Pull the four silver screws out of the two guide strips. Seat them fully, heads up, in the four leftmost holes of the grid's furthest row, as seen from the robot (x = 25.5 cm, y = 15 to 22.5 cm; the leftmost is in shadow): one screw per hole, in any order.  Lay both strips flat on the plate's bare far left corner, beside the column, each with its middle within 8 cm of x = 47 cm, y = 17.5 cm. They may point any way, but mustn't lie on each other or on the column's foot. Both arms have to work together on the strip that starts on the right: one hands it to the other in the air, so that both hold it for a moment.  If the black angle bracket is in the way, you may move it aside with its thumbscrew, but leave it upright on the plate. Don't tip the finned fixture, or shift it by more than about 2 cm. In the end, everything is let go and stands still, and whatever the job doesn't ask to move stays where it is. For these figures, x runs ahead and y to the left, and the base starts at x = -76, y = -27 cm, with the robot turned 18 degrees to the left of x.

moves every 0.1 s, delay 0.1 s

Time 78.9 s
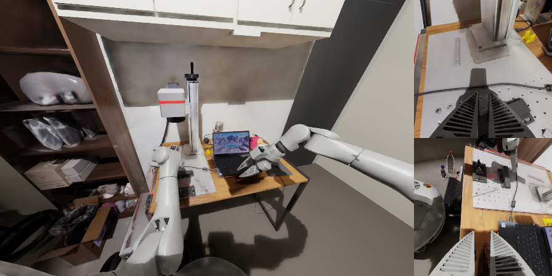C530 R543625370445582518482467593027e621566275 L449646405503577564600504491017e457600278 E500530

L524469518507512501500e476500505
L534462518509518503500e465499508
L545466509508523504500e456496508
L554478492504528506500e451492508
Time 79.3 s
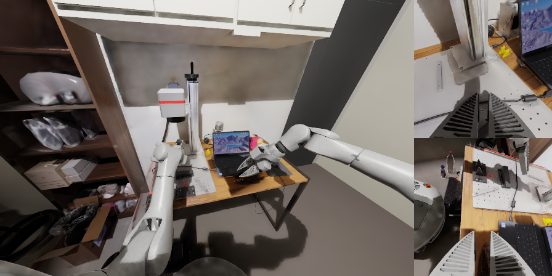C530 R543625370445582518482467593027e621566275 L465634411517570569595506470017e448599280 E500530

L557497472500530507500e449488508
L552517453495530507500e448486505
L539535435490528508500e451483503
L524544427488525508500e457482501
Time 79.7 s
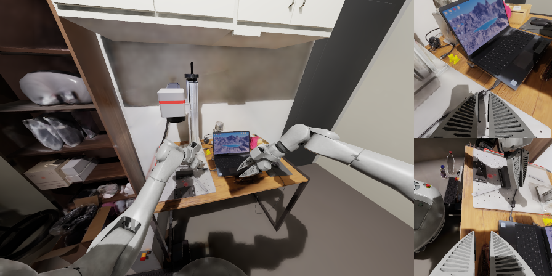C530 R543625370445582518482467593027e621566275 L493636395541574553571510431017e429595282 E500530

L509544428487520508500e464484499
L499537441489515506500e473486499
L495522464493508504500e483491499
L494508488497503502500e493496500
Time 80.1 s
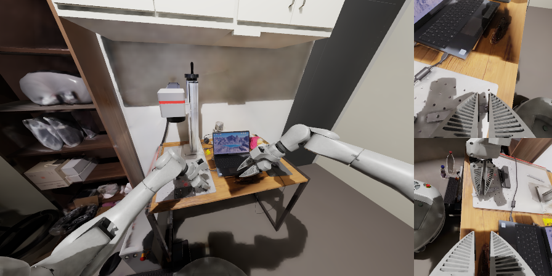C530 R543625370445582518482467593027e621566275 L499653368546585527549501413017e416590282 E500530

L498500498
L499499502
L499500503
L499500503
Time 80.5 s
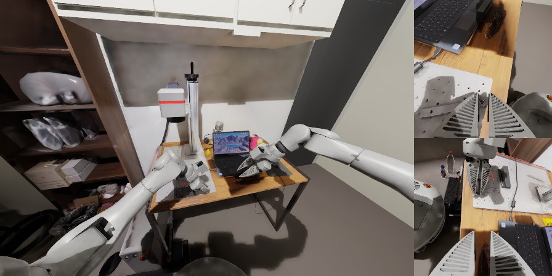C530 R543625370445582518482467593027e621566275 L498654365546585524547500412017e414589282 E500530

L499499502
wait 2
L499501501501500500506
L499502501501500500506
L499503500
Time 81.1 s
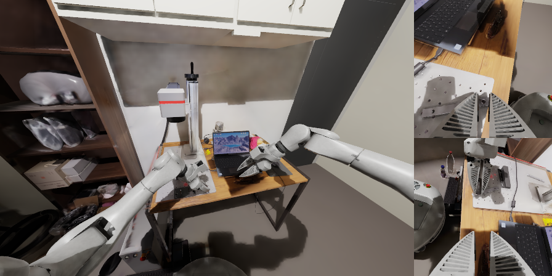C530 R543625370445582518482467593027e621566275 L498654366546585525548500412021e414589282 E500530

L499503501e493494503
L498504501e492493503
L495502502
L499502500500500501492
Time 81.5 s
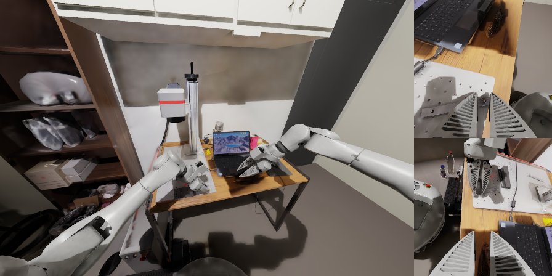C530 R543625370445582518482467593027e621566275 L497655366546585525548501412022e413588282 E500530

L501502499500500500492
L500503500
L500503499
L501504498e496496502
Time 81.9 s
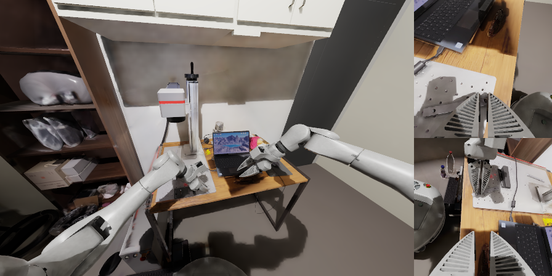C530 R543625370445582518482467593027e621566275 L497655367545585526548501412013e412587282 E500530

L501504499e495495502
L497502501
L499502500
L500502499
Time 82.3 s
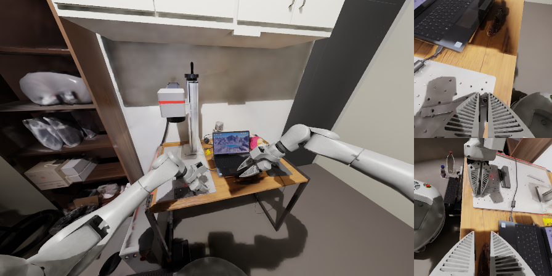C530 R543625370445582518482467593027e621566275 L497656367546585526548501412013e411586282 E500530

L500502499
L500502498
L500502498
L500502499
L501502499
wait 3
L500501499
L501501498
L501501498500500500493
L500501498500500500493
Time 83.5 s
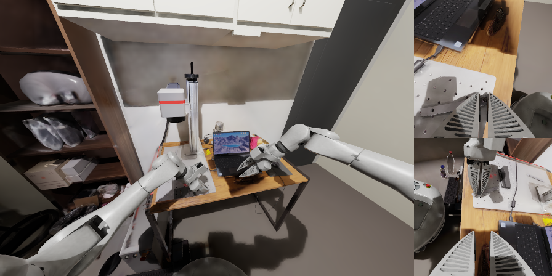C530 R543625370445582518482467593027e621566275 L497656366546585526548501412010e411586282 E500530

L499501499
L500500500
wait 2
L499498500499500500506
L500496500
L500493501
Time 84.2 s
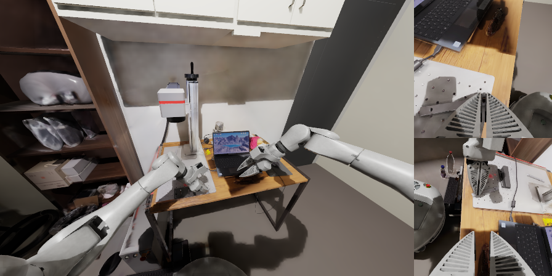C530 R543625370445582518482467593027e621566275 L497656366546585525548501412007e411586282 E500530

L500491501
L501481502
L501473502
L501480504
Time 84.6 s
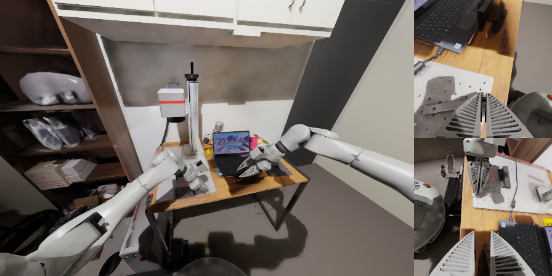C530 R543625370445582518482467593027e621566275 L497652365546586525548500412007e410585283 E500530

L500492503
L501497501
L501497500
L501497500
L501498501
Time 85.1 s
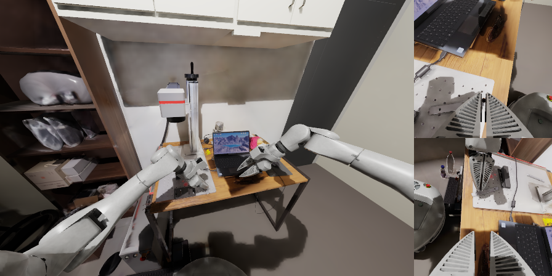C530 R543625370445582518482467593027e621566275 L497649366545585525548500412007e410583285 E500530

L501498501
hold
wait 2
L497500504e500499501
L487500516501498501500e499496503
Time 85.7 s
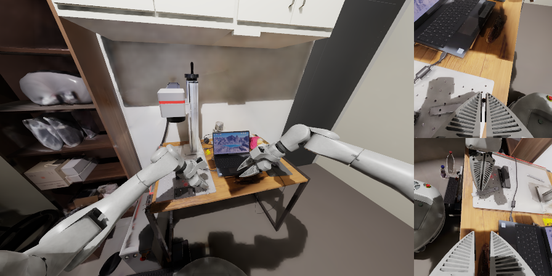C530 R543625370445582518482467593027e621566275 L497648366546585525547500412007e410583285 E500530

L473500534502496501500e497492506
L459499547502495501500e495488509
L448497553502495501500e494485511
L441494554501495501500e494483512
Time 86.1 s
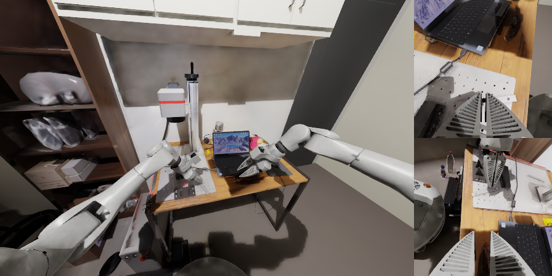C530 R543625370445582518482467593027e621566275 L486648379544585528552502414007e408579287 E500530

L435492553501494500500e493481512
L434490549502494499500e492481510
L437489540501494499500e492481509
L444490530501495498500e494483508
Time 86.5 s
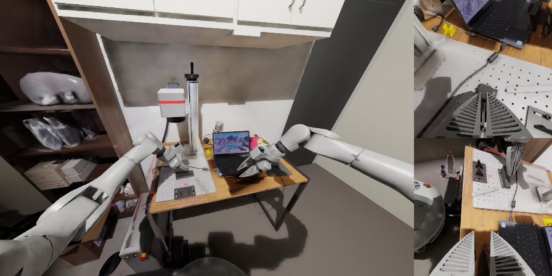C530 R543625370445582518482467593027e621566275 L461644399543584533558502419007e405572291 E500530

L452490524501496498500e494486506
L463493515500497498500e496489505
L477495509e497493503
L489499504e498497501
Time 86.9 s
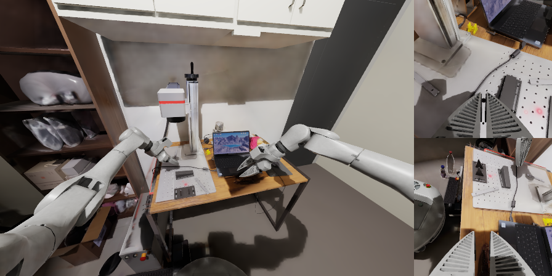C530 R543625370445582518482467593027e621566275 L443641407544582535562500422006e404567294 E500530

L495501502
L497501501
L497501501
L497501501
L497502500
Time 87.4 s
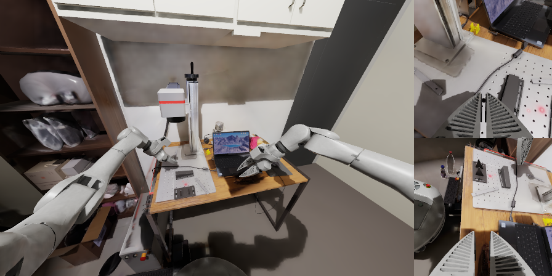C530 R543625370445582518482467593027e621566275 L443640408544582536562500422006e403566294 E500530

L498502500
L499502500
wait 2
L500513500e500501499
L499535500e501502500
L498538499e500501500
L497520498e499501499
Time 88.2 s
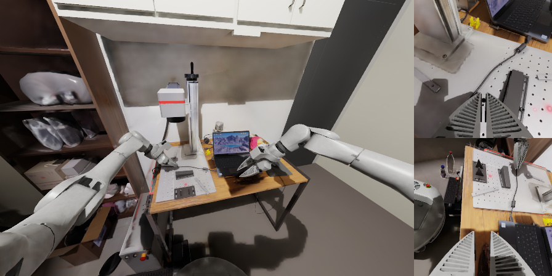C530 R543625370445582518482467593027e621566275 L442649408543583536562501422006e404566294 E500530

L498504500
hold
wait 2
L500502501
L499504501
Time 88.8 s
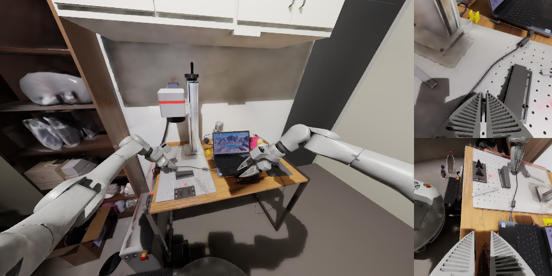C530 R543625370445582518482467593027e621566275 L441652407543583536562501422006e404566294 E500530

L499504501
L501503501
L502502501
L502502501e497493502
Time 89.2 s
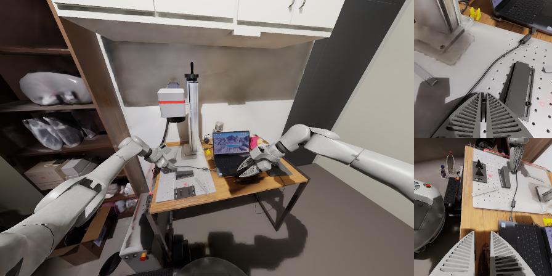C530 R543625370445582518482467593027e621566275 L440654407543583536563501422006e404566294 E500530

L502502501e496492502
L495499503
L498500501
hold
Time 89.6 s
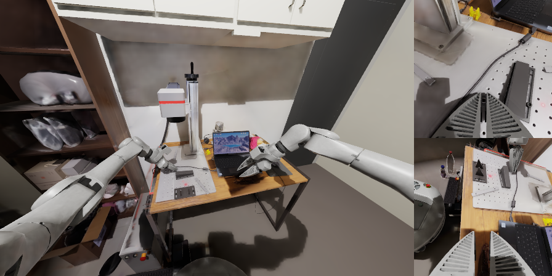C530 R543625370445582518482467593027e621566275 L441655407543583536562501422006e403565295 E500530

L501501500
L501502500
L501502500
L502503500e498494502
L502503501e498494503
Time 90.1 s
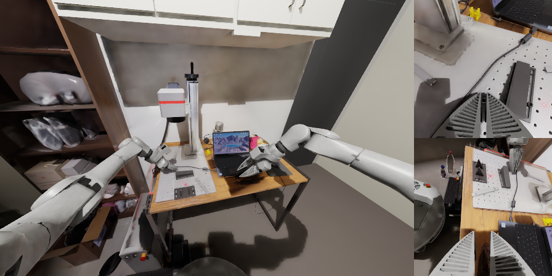C530 R543625370445582518482467593027e621566275 L442655408544582536562501422006e403565295 E500530

L497502501
L497502500
L498502499
L498502499
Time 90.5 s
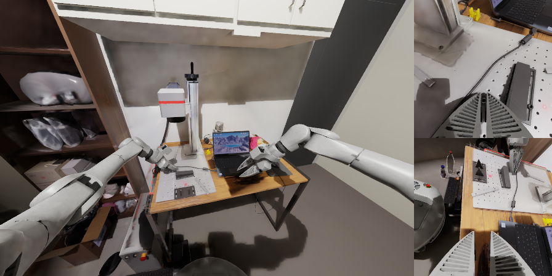C530 R543625370445582518482467593027e621566275 L442655408544582536562501422006e403563296 E500530

L497501498
L497501498
L497501498
L498501499
L498501499e497495500
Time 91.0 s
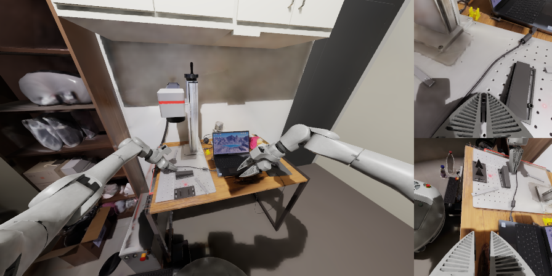C530 R543625370445582518482467593027e621566275 L441655408544582536562501422006e403563295 E500530

Le497495500
L498500499
hold
hold
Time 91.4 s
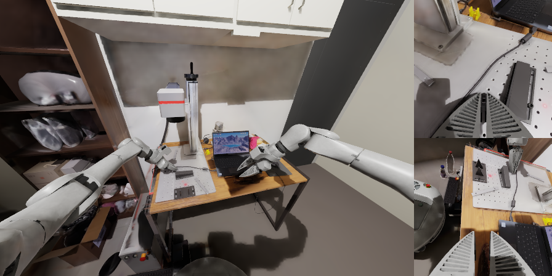C530 R543625370445582518482467593027e621566275 L441656408544582536562501422006e402562296 E500530

L500500501499500501500
L502500502498500502500
L502500502
hold
L501500500500500500514
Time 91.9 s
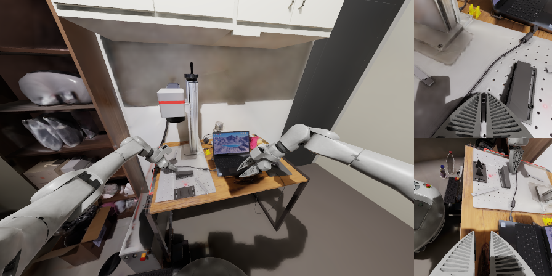C530 R543625370445582518482467593027e621566275 L441656408542584535562501422006e403561297 E500530

L500500500500500500512
L500500500500500501508
hold
hold
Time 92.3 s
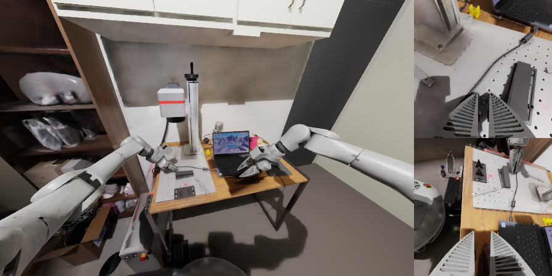C530 R543625370445582518482467593027e621566275 L441655408542584535562501422017e403561297 E500530

hold
hold
L500496500
L500491500
L501471500501507497511
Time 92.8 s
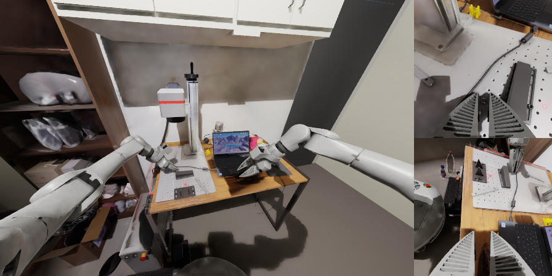C530 R543625370445582518482467593027e621566275 L441655408542584535563501422017e403560297 E500530

L502453500503515494511
L498444504505518493506
L499444504504518493500e508459523
L501463505503510495500e508471517
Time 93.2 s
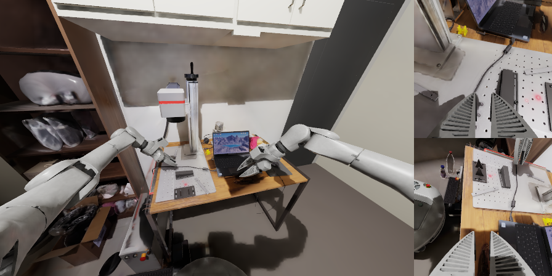C530 R543625370445582518482467593027e621566275 L441638405556579524542498409027e402552301 E500530

L500478509503502498500
L501494503
L501497501
L502497501
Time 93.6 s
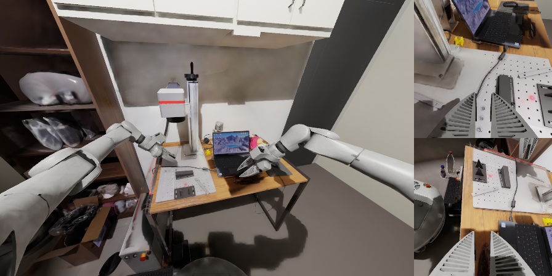C530 R543625370445582518482467593027e621566275 L441633407557578525540500408027e404546304 E500530

L502498501
L501499501
hold
hold
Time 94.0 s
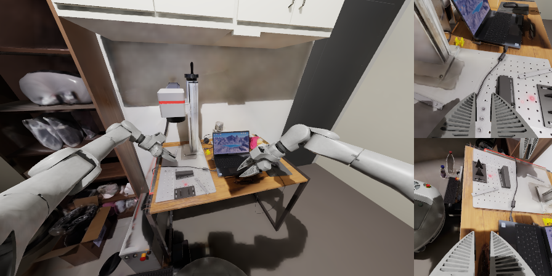C530 R543625370445582518482467593027e621566275 L441632408557578525540500409027e404546304 E500530

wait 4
R497501502501499500500e499501502
R490503508505496499500e495503507
R479505517509491497500e490506514
R465505522513486496500e484508522
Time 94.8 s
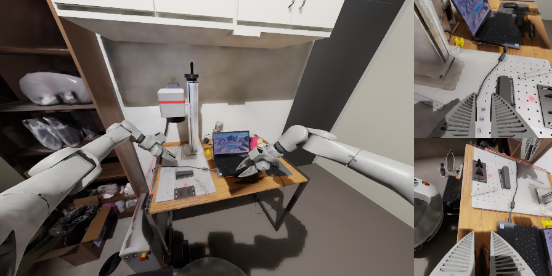C530 R540627371446582519477463590027e620567277 L441632408558578525540500408027e404546304 E500530

R451502525517481496500e479508527
R439503522520475495500e475507531
R430503517522470493500e470503536
R424503508523466491500e467498538
